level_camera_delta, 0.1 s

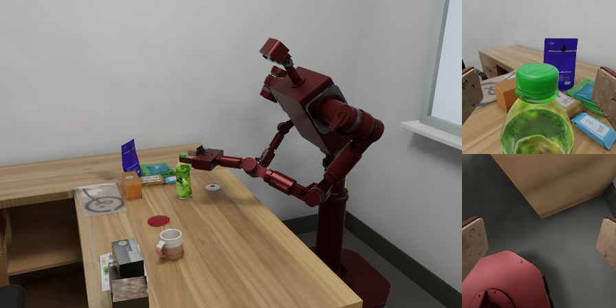R 143 934 2258, -51 84 -19, -2 20 98, 74. L -189 658 1775, -94 1 35, 35 0 94, 74. Base. Camera 849, 0 34 94, 100 0 0

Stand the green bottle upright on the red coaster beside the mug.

R500500500500500500500 L492499505500500500500 B500500500
